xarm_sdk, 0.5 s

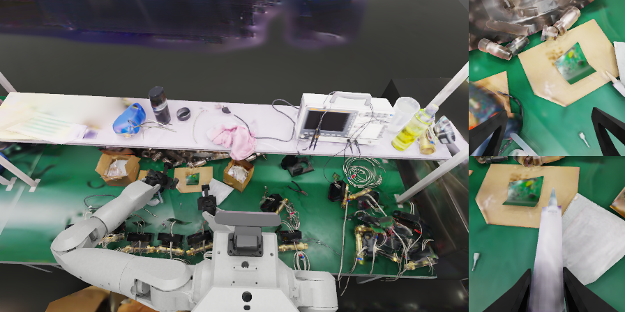R 513 201 104, 65 22 -73, 23 -97 -8, 34. L 595 405 168, 57 -21 -79, -37 -93 -1, 89. Camera -96 46 1502, 55 0 -84, 4 -100 3
right.set_servo_cartesian([512.7, 200.7, 104.1, -173.5, -42.9, 9.1])
right.set_gripper_position(317)
left.set_servo_cartesian([595.0, 405.1, 167.9, -179.1, -37.6, -22.0])
left.set_gripper_position(840)

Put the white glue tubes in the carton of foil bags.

right.set_servo_cartesian([566.0, 126.5, 171.8, -174.7, -46.0, 9.9])
right.set_gripper_position(0)
left.set_servo_cartesian([595.1, 405.3, 167.9, -179.1, -37.6, -22.0])
left.set_gripper_position(850)
